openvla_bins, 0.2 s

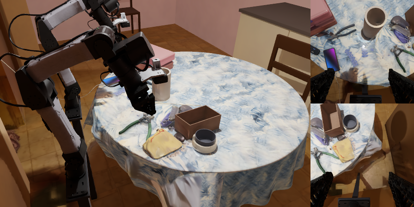R -23 0 790, 46 66 60, 27 54 -80, 94. L -178 -297 1226, 45 66 60, 30 53 -80, 94. Camera 770, 0 -82 -57

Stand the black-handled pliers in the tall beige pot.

127 127 137 128 118 129 147 129 129 134 120 113 123 146
